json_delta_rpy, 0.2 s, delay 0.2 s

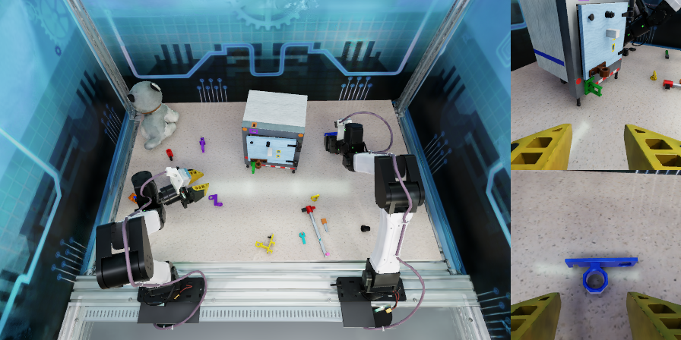R 547 -268 41, 80 7 -59, 9 -100 0, 47. L 308 212 149, 51 -85 -14, -85 -52 0, 38. Camera -151 34 984, 51 1 -86, 0 -100 -1

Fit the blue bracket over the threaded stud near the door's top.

{"right": {"position": {"x": 5.7, "y": 0.2, "z": -4.2}, "rotation": {"roll": 0.3, "pitch": -0.2, "yaw": 0.3}, "grip": 0.51}}
